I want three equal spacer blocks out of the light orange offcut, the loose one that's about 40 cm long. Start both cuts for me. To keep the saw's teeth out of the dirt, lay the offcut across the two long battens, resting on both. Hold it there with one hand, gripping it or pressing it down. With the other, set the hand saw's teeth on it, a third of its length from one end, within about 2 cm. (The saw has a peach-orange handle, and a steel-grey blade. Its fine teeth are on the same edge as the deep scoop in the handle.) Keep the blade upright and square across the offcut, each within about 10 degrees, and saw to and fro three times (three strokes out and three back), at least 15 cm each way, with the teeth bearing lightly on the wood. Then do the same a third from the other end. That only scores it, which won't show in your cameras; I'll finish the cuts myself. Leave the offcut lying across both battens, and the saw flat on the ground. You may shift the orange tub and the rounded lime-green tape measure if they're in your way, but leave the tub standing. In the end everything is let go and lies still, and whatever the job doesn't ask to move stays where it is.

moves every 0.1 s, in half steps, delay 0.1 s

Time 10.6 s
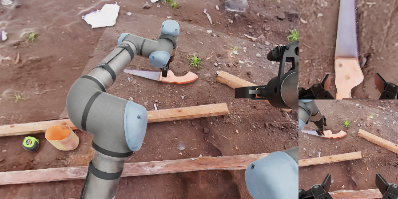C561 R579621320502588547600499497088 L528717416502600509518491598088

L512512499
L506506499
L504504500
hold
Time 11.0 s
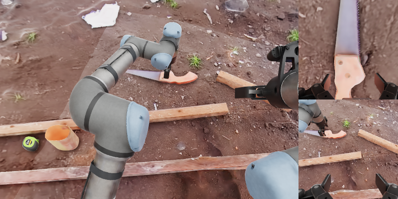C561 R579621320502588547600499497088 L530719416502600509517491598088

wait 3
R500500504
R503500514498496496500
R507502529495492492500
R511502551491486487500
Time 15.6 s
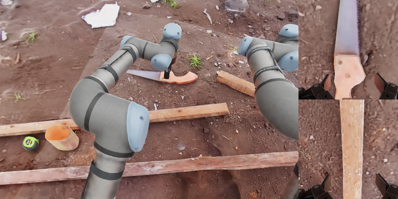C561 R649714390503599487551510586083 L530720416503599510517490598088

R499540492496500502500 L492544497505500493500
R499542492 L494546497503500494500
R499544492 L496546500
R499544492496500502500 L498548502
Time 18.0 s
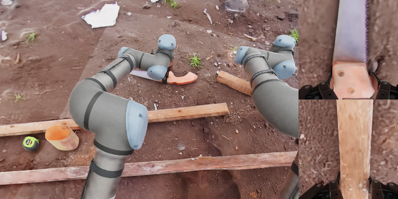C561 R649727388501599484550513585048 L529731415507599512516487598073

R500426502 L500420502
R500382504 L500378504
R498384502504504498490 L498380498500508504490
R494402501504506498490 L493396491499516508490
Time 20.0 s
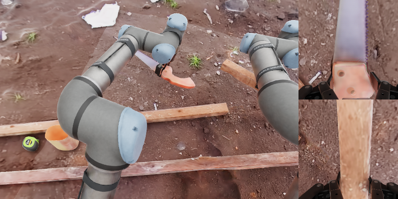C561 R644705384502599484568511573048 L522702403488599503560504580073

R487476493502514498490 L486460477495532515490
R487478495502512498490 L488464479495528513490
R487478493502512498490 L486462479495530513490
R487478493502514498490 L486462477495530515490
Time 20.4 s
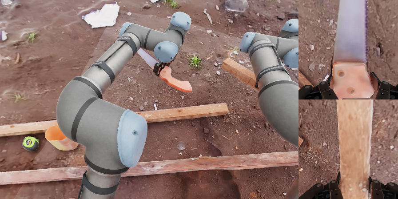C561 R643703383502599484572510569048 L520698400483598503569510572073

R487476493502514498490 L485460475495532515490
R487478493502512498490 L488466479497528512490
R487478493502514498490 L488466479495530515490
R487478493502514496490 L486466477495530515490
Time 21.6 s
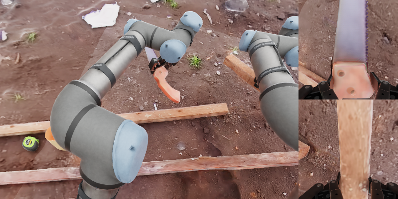C561 R639698380502599484583507556048 L515687392467594505587528541073

R485478493502516496490 L483466474494534517490
R487480495502512498490 L488472479495528513490
R489480493502512498490 L486470477495528513490
R487480493502514498490 L486468477495530515490
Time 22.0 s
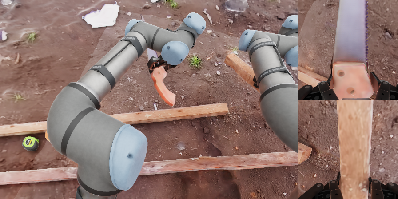C561 R638696379502599484586506551048 L513684389463593507589534530073

R487478491502514498490 L483466474494534517490
R487480493502512498490 L488472479495528513490
R487480493502514498490 L486470477495530515490
R487480493502514496490 L486470477495530515490
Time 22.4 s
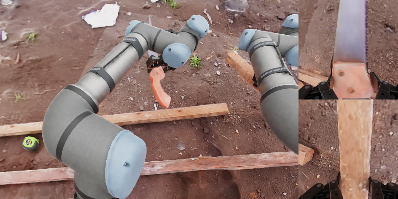C561 R637694378502599484589505546048 L511680386458590510590540516073

R485478493502516496490 L483466474494534517490
R487482495502512498490 L488472479495526513490
R489482493502512498490 L488472479495528513490
R489482493500512498490 L488472479495528513490
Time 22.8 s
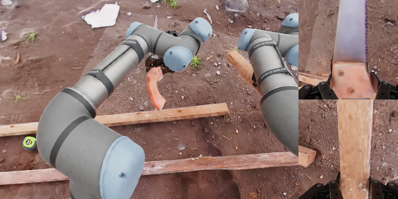C561 R635693377503599484591504541048 L509678383454588513589545505073

R489482493500512498490 L488472479495528513490
R487482493502512498490 L488472479495528513490
R487482493502512498490 L488474481497526512490
R489482495502512498490 L488476483497524512490
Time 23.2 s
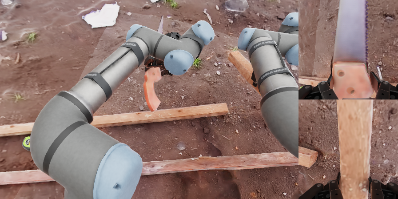C561 R634691377503599484593503536048 L507675381452586516586550494073

R489484495502510498490 L490476485497522510490
R489484495502510498490 L490478485497522510490
R492486497502508498490 L493480487497520508490
R492486497502508498490 L493482489499518508490
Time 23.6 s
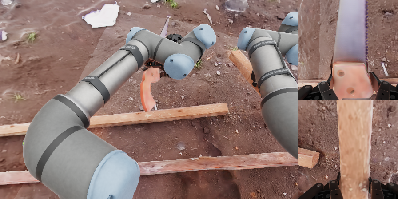C561 R633690376503599484595502532048 L506672378449584520583554484073

R494488497502506498490 L495484490499514506490
R494488497 L495486490499514506490
R494490497502504498490 L495486492499512506490
R494490499502504500490 L495488492499512506490
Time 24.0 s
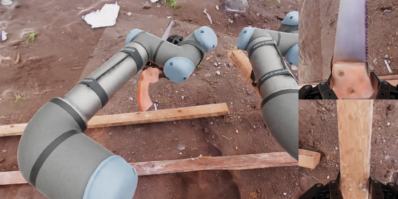C561 R633689375503599484596502529048 L505671377448583522580556478073

R494490499502504500490 L497488492498510504490
R496490500502504500490 L497488494500510504490
R494490501500504500490 L497488494500508504490
R496490498 L498490496500508504490
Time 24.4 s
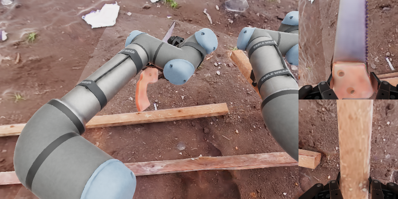C561 R632689375503599484596502528048 L504670376447582523578557474073

R496490498500504498490 L498490496500508504490
R496490500 L498490496500508502490
R496490502 L498490496500508502490
R496490502502504500490 L498490496500508502490
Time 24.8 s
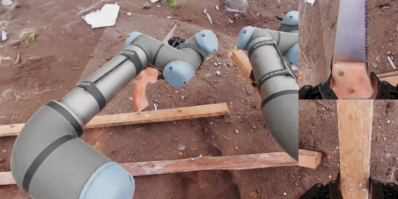C561 R632688374503599483597501526048 L504669376447581525576558472073

R496490500 L498490496500506504490
R496490500 L498490496500506504490
R496492500502504500490 L498490496500506504490
R496494498 L498490496498506504490
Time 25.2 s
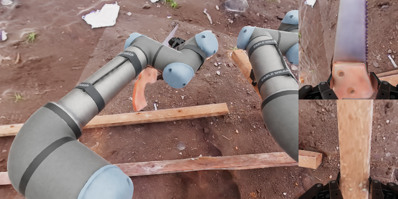C561 R632687374503599484597501525048 L504668375446580526574559470073

R496496498 L500492496500506502490
R498500498 L500492498
L500494498
L502494500
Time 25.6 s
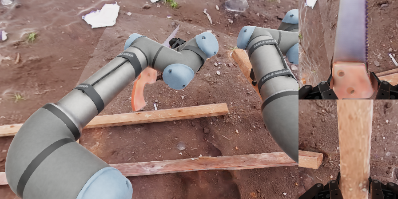C561 R631687374503599484597501524048 L503668374446580527573560468073

L502496500
L502496500
hold
hold
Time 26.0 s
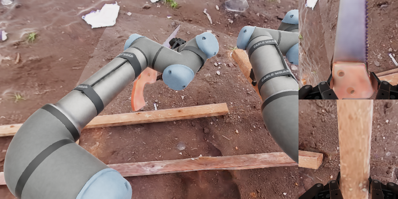C561 R631687374503599484597501524048 L503667374446580527573560468073

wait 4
L496500498500500502490
L483498490501498508490
L464494478502494516490
L440486462505492526490
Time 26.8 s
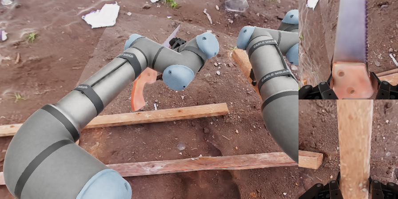C561 R631687374503599484597501524048 L502667374445579528572561468073

L416476448510490537490
L395464436513490547490
L382452428520492556490
L373438423525496566490
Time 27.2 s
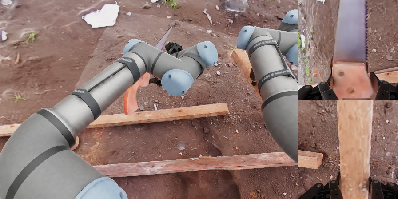C561 R631687374503599484597501524048 L492664367432568528563574474073

L373424421530504571490
L382412424534512575490
L396406430538524576490
L417404438540536576490
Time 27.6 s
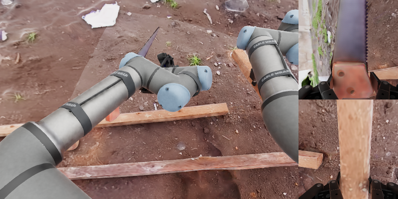C561 R631687374503599484597501524048 L476655358416540536537592484073

L442408448540548572490
L471422455539562566490
L502440460534574559490
L530466461529584549490
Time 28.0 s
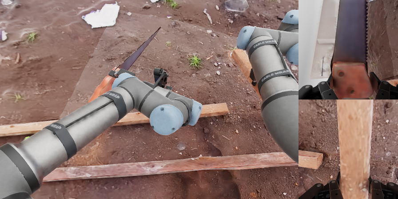C561 R631687374503599484597501524048 L469645352416510554509599495073

L556494456522590540490
L575524450513596531490
L588554441504598522490
L595580430493596515490
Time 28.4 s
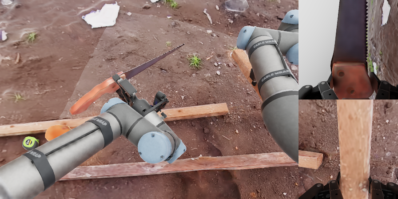C561 R631687374503599484597501524048 L474642347441489580490599506073

L594600418487592507490
L591614408480586502490
L580620403476578498490
L570618402474568497490
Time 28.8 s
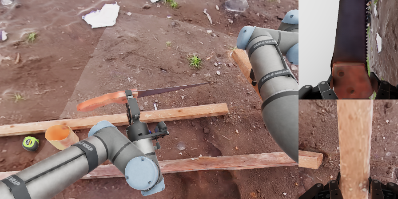C561 R631687374503599484597501524048 L487654337481491598488599507073

L557608410473556495490
L544592421477544494490
L530568441481530496490
L518544460488520497490
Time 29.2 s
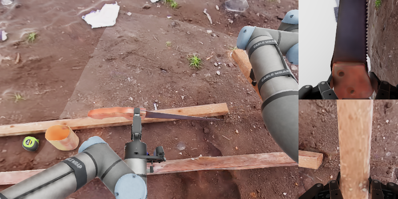C561 R631687374503599484597501524048 L493665328501500600491600500073

L510526477492510499490
L505514487496506500490
L501508494
L500504496
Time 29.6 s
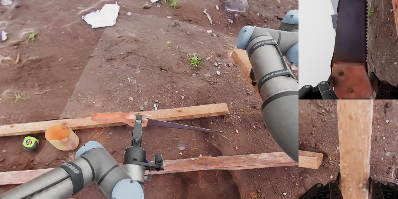C561 R631687374503599484597501524048 L495669324508504600491600496073

L500504498
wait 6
R490502497500502500490
R459506488500506498490
R415512473500512498490
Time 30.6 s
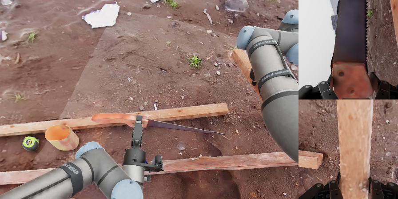C561 R631687374503599484597501523048 L495669323508505600491600496073

R364520450502518496490
R319530424502522496490
R288542393502528496490
R273554363501532494490
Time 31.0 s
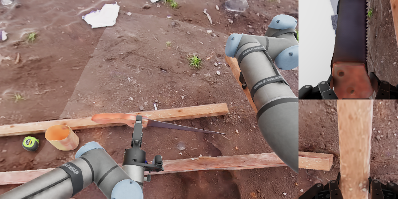C561 R614690368503599484599499516048 L495669323508505600491600496073

R325544383502526496490
R331552365502526496490
R344556349502528496490
R348564333502528496490
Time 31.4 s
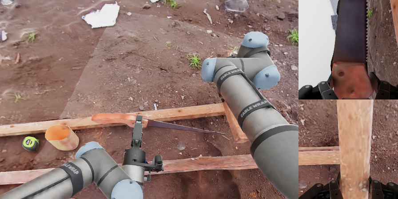C561 R591696353504599484600497504048 L495669323508505600491600496073

R363566327499528494490
R389560343500524496490
R421548376500518496490
R451532417500512498490
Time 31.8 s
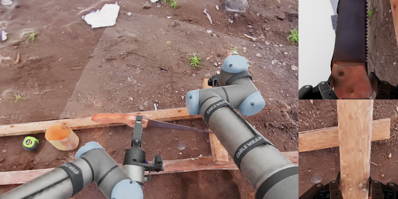C561 R575704333504599484600495493048 L495669324508505600491600496073

R473518451500508498490
R487510473
R493504487
R497502492
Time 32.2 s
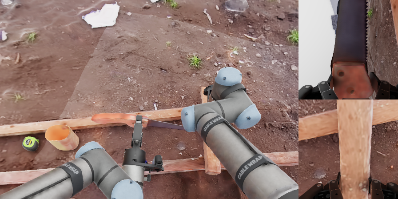C561 R571706327504599484599494490048 L495669323508505600491600496073

R498500496
hold
hold
hold
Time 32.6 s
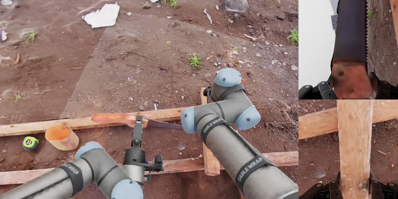C561 R571706327504599484599494489048 L495669323508505600491600496073

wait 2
R500502500
R500504500
R500506500
R500508500
R502508500
R502510500
R502510500
R502510500
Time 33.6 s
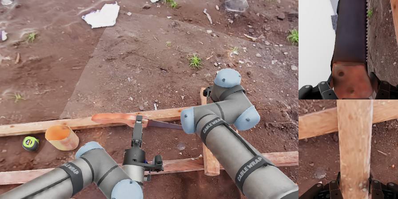C561 R571707327504599484599494489048 L495669323508505600491600496073

R502510500
R500508500
R500508500
R500510500
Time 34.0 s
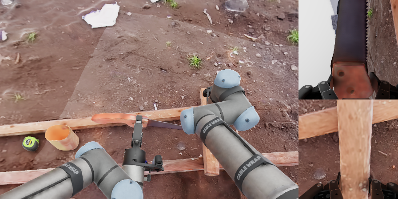C561 R571708327504599484599494489048 L495669323508505600491600496073

R500510500
R500510500
R502510500
R502508500
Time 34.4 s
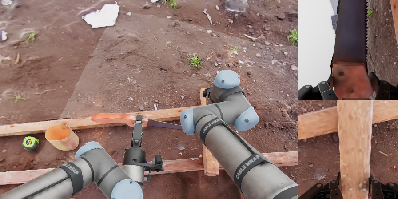C561 R571708327504599484599494489048 L495669323508505600491600496073

R502510500
R500510500
R500510500
R500508500
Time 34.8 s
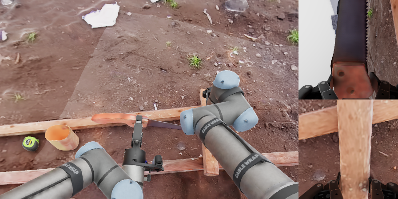C561 R571709327504599484599494489048 L495669323508505600491600496073

R502508500
R502508498
R502510498
R502510498
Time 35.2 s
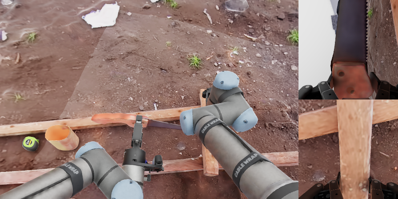C561 R571710327504599484599494489048 L495669323508505600491600496073

R502510500
R500510500
R500500500
hold
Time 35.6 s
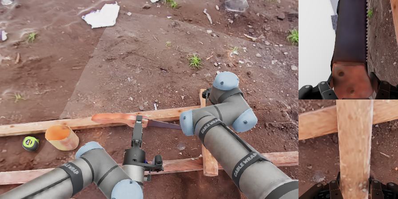C561 R571711327504599484599494489048 L495669323508505600491600496073

hold
R500496498
R500494500
R500492502
R498494504
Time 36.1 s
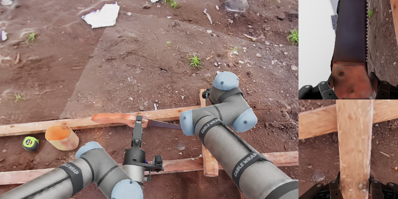C561 R571710327504599484599494489048 L495669323508505600491600496073

R498496504 L498512500500500502490
L498524502500500504490
L496528502
R500500502 L496536502501500506490
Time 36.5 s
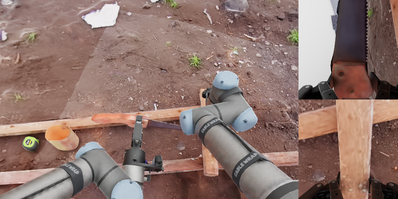C561 R571710327504599484599494489048 L495671324508504600490599496073

L496538502501500508490
L496540502501500508490
L496532502501500506490
R500502502 L496532502
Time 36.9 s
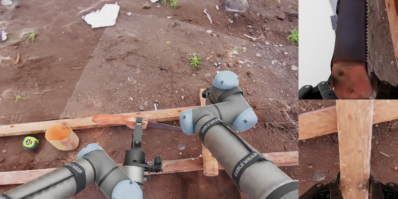C561 R571710327504599484599494489048 L494675324508504600488599497073

L496530500498500504490
R500504500 L496530500
L496530500
L496526500500500504490
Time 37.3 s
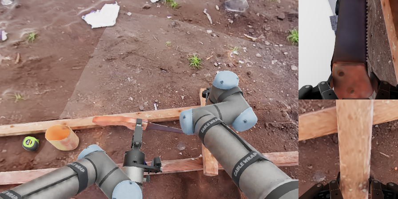C561 R571710328504599484599494489048 L494678324508505600486599496073

L496524500
L496522500
L498520500
L498520500
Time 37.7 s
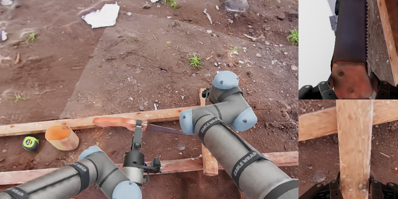C561 R571710328504599484599494489048 L494681324508504600485599497073

L498518500
L498516500
L498516500
L498514500
